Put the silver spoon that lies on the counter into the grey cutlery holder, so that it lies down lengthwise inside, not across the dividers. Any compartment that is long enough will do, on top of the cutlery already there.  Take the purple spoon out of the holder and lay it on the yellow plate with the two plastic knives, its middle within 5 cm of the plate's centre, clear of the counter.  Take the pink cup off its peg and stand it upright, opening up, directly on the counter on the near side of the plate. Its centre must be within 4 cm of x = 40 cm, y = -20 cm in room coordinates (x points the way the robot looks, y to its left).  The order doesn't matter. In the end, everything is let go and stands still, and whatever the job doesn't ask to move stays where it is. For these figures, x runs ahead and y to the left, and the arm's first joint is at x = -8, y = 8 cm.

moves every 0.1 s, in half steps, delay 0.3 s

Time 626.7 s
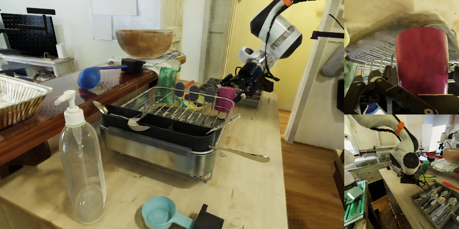C526 R551575429433561457549494413083e640453383

R498500499500500500460
R498500499500500500460
R500500500500500500460
hold
hold
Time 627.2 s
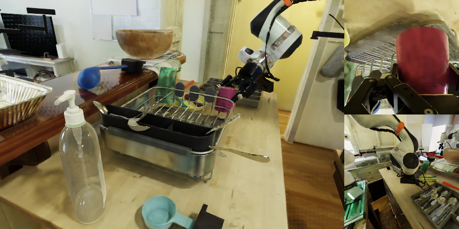C526 R551575429433560458549494413066e640453382

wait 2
R503474507
R507448515
R513406527
R518372537
R526376543501502488490
R536394543500504476490
R542434540501510461490
R546466538501514454490
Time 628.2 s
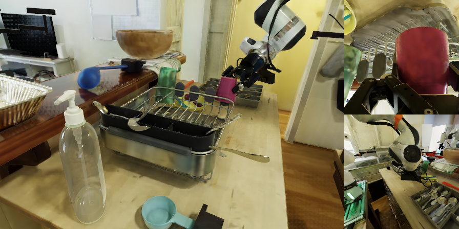C526 R551563432431559458549495413066e641451378

R546488535500516448490
R542500538501518444490
R535506540505518442490
R530510541506520443490
R525514540506520443490
